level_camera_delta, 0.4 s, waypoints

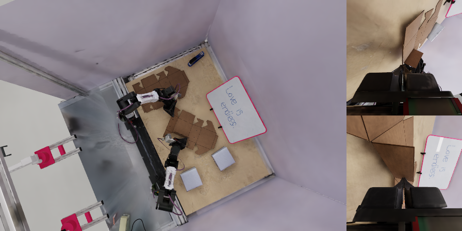R 86 1417 -39, 32 56 77, 50 -79 36, 0. L -1 1419 134, 53 64 -56, 67 -72 -18, 2. Camera 1490, 0 100 9, 100 0 0

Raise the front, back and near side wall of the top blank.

R502502459502499498500 L499501500500500501498
